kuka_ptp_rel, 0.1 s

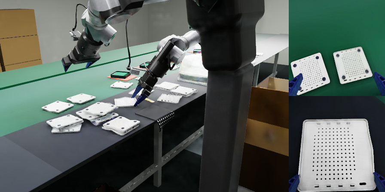R joints -54 -15 82 -89 -13 54 -35, 327 141 12, 44 47 -76, 74 -68 0, 101. L joints -41 79 -54 -106 31 33 30, 518 307 172, 75 -13 -64, -17 -99 1, 102. Camera -445 1022 454, 59 -73 -34, -78 -63 0

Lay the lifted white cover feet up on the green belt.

R: PTP_REL {A1 -0.07, A2 -1.95, A3 -0.93, A4 -3.64, A5 -0.97, A6 1.21, A7 0.38}
R: GRIP(89.4)
L: PTP_REL {A1 0.45, A2 0.55, A3 0.26, A4 -0.56, A5 1.22, A6 -1.55, A7 -0.77}
L: GRIP(103.4)
